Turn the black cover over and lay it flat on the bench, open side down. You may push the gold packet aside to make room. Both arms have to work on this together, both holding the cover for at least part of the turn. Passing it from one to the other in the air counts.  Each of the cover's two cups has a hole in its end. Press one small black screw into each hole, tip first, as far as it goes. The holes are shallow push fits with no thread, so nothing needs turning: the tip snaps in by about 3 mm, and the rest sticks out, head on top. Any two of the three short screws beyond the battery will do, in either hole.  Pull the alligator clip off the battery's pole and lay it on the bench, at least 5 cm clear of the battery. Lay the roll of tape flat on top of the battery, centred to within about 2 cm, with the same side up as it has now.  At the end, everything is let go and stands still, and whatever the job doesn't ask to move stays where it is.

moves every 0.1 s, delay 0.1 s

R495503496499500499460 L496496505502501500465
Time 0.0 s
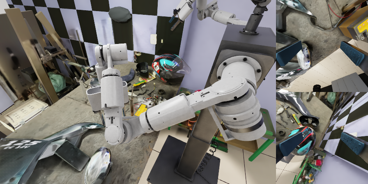C538 R560567543452583529498466594094e623550556 L467632360505600496594496534094e479594315

R491508494498501498460 L492495508503502500466
R482515485497501496466e490495493 L486490515507504499476e493478490
R474521479497500494479e484493488 L482486521509505499489e492473489
R467525472496500492492 L479483521509504500495
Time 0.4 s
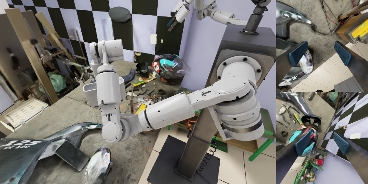C538 R553572536456586526495469595053e617549552 L461627367506600506596493528062e478589315

R462528468495501491500 L479483522510504499500
R459530466495500490500 L480484523510505499500
R459531466494500490500e466501468 L480484523510505499500
R461533466495500491500e469502467 L480484523510505499500
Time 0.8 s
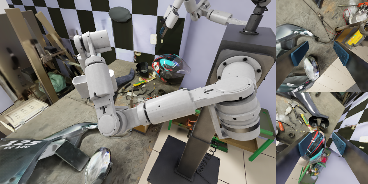C538 R535584522468593519493478597050e603550540 L453620377508598521598488518060e476582317

R462536469495500492500 L480484522510504499500
R466542474495500493500 L480484522510504499500
R470549479496501493500 L480484523509505499500
R477555487498501495500 L484488518507504500500e500489516
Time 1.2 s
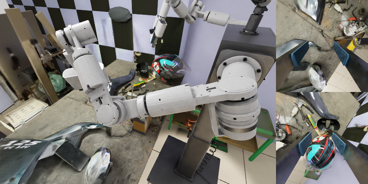C538 R520600511477597513491484598050e592555529 L445612388512593535598485508060e475576321

R483559493499500497500 L488492512505502500500e501494513
R489562500 L494498505
R492563504
R495557505 L500503497
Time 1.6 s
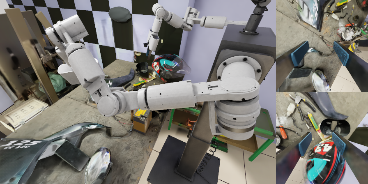C538 R514624509479597512490485598050e589566525 L442609391513591539599484505060e475573325

R497550505 L500503497
R498535504 L499503498
R499523503 L500502499
R501512502
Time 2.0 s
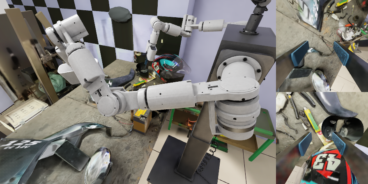C538 R512639510480597512490486598050e589575525 L442609392513591539599484505060e475573325

R502505502 Le501503505
R502503502 Le501503505
R502503502
R501503501
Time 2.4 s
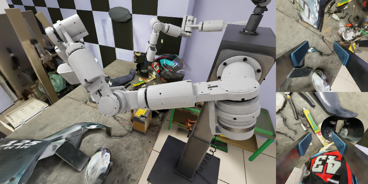C538 R512639511479597512490486598050e590576525 L442609391512591539599485505060e476574326

R501503501
R501501501
hold
hold
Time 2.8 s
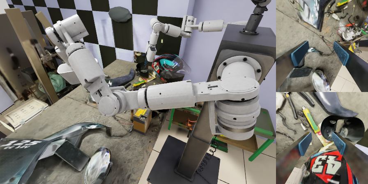C538 R512640511480597512490486598050e590577525 L442609391512591539599484505060e476574326

R499506500
R498512500
R495521500
R493527501500501500500
R494530501
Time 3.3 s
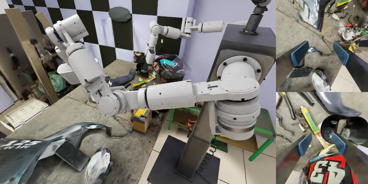C538 R510648511480597512491486599050e589580524 L442609391512591539599484505060e476574326

R494530501
R495529502
R495528503
R496522502
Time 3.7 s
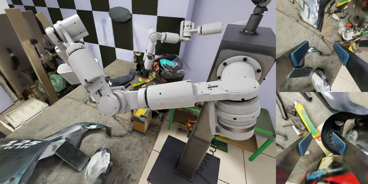C538 R507660513480597512491486599050e589585521 L442609391512591539599484505060e476574326

R497515501
R499507500499500500460
R500502500500500499460
R500501501500500499460
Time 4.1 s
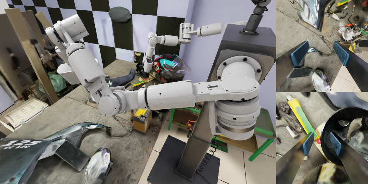C538 R507664513481597512491486599026e589587520 L442609391512591539599484505060e476574326

R500500500500500500474
R500500500500501500487
R500499500500500500493
R500500500500500500493
